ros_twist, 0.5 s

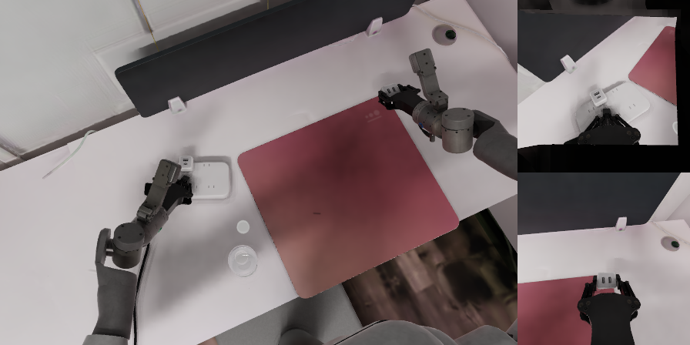R 525 -452 78, 74 -3 -67, -4 -100 0, 43. L 521 108 41, 54 -58 -62, -73 -68 0, 0. Camera 190 53 1038, 27 -11 -96, -39 -92 0

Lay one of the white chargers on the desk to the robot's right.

right_twist: {linear: {x: -0.017, y: -0.227, z: -0.050}, angular: {x: 0.00, y: 0.00, z: -0.37}}
right_gripper: {position: 0.000}
left_twist: {linear: {x: 0.000, y: 0.000, z: 0.000}, angular: {x: 0.00, y: 0.00, z: 0.00}}
left_gripper: {position: 0.000}
